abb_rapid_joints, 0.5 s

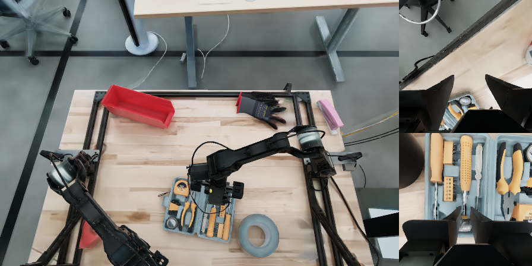R joints 8 120 84 -48 -18 -71, -106 -61 35, -32 5 -95, 17 99 0, 14. L joints -46 122 99 -67 0 77, -295 179 77, 0 0 -100, 55 84 0, 65. Camera -309 -19 1014, 43 2 -90, 1 -100 -2
T_ROB_R: MoveAbsJ [8.5,120.5,84.4,-48.3,-17.8,-71.2], vmax, fine, tool0;
T_ROB_R: g_MoveTo 13.8;
T_ROB_L: MoveAbsJ [-45.8,121.7,98.7,-66.6,-0.3,76.9], vmax, fine, tool0;
T_ROB_L: g_MoveTo 64.9;

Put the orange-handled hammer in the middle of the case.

T_ROB_R: MoveAbsJ [11.5,121.3,87.3,-49.5,-17.5,-68.0], vmax, fine, tool0;
T_ROB_R: g_MoveTo 0.0;
T_ROB_L: g_MoveTo 64.6;
